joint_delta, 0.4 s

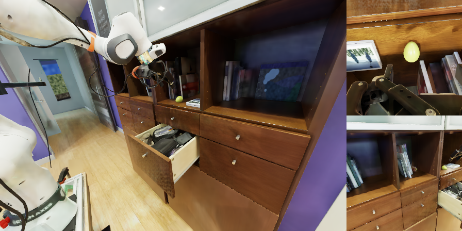R joints 2 -16 -1 -126 9 146 -9, 609 16 108, 58 11 -81, -10 99 6, 88. Camera 237 -523 188, 55 75 -36, 79 -61 -8

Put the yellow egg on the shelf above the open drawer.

R495488500486489500501499
